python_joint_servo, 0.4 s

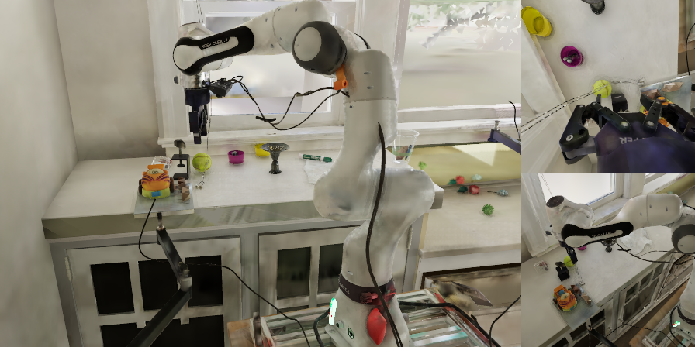R joints -7 19 42 -91 -15 104 -33, 565 299 124, 0 -2 -100, -95 31 -1, 88. Camera -773 439 523, 91 -23 -36, -24 -97 0
arm.servo_j([-0.123, 0.332, 0.735, -1.583, -0.263, 1.811, -0.584])
arm.gripper.move(0.088)

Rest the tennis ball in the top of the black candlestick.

arm.servo_j([-0.090, 0.472, 0.702, -1.485, -0.327, 1.837, -0.593])
